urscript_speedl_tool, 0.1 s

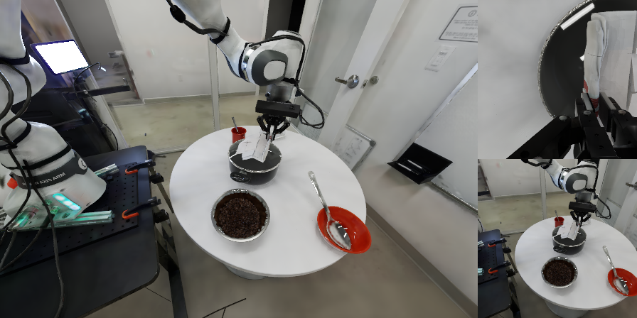R 140 357 562, 0 100 0, -96 0 29, 9. Camera 568, 2 64 76, 100 -3 0

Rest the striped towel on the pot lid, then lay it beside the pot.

speedl(in_tool([0.002, 0.088, -0.128, 0.00, 0.00, 0.00]), a=5)
rq_move(255)
